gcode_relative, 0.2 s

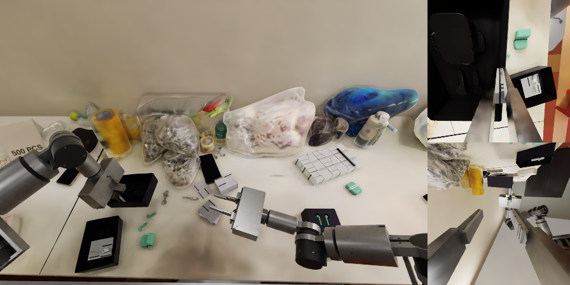R 389 8 206, 31 95 0, -95 31 0, 37. L 414 340 157, -10 -24 -97, -99 10 8, 2. Base. Camera 81 -3 828, 68 2 -74, 1 -100 -2

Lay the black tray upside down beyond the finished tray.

T1 G91 G1 X0.0 Y0.0 Z0.0 A0.0 B0.0 C0.0 S36.3
T2 G91 G1 X33.4 Y93.9 Z6.8 A13.0 B-5.4 C4.2 S0.0
